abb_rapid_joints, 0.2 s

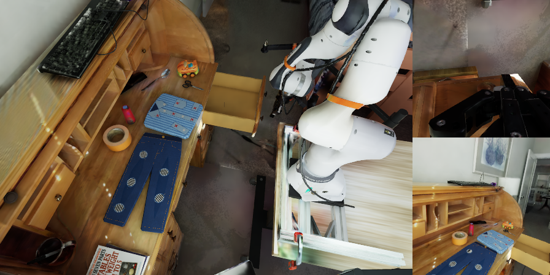R joints -99 39 20 -139 11 167 -92, 128 -390 75, 21 19 -96, 2 98 20, 0. Camera 315 458 1109, 11 -52 -85, -98 -20 0
MoveAbsJ [-99.3,38.7,20.1,-139.2,10.9,166.6,-91.5], vmax, fine, tool0;
g_MoveTo 0.0;

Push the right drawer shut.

MoveAbsJ [-96.2,47.2,18.1,-134.5,9.8,172.3,-91.9], vmax, fine, tool0;
g_MoveTo 0.3;
